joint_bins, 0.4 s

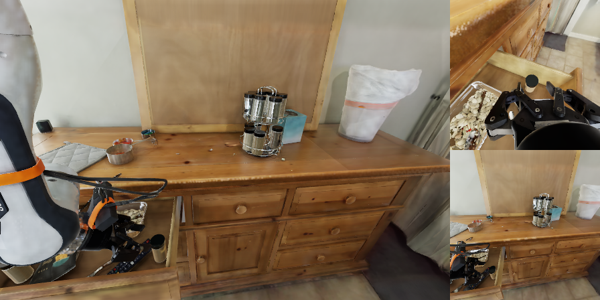R joints -7 34 8 -146 -127 130 -2, 428 -84 -128, 47 -56 -68, -78 -62 -2, 70. Camera 98 -328 369, 88 5 -48, 8 -100 5

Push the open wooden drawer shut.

121 96 128 105 115 171 121 202
